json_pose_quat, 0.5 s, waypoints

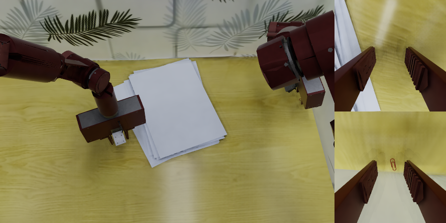R 545 -448 36, 2 -29 -96, 100 7 -1, 35. L 429 108 33, 0 0 -100, -32 95 0, 37. Camera 62 -17 893, 46 -2 -89, -4 -100 0
{"right": {"position": [0.545, -0.448, 0.036], "rotation": [0.107, 0.673, 0.725, -0.103], "gripper": 0.035}, "left": {"position": [0.429, 0.108, 0.033], "rotation": [0.000, -0.164, 0.987, -0.001], "gripper": 0.037}}

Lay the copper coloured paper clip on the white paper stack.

{"right": {"position": [0.545, -0.452, 0.032], "rotation": [0.107, 0.671, 0.726, -0.104]}, "left": {"position": [0.428, 0.102, 0.030], "rotation": [0.000, -0.156, 0.988, -0.001]}}
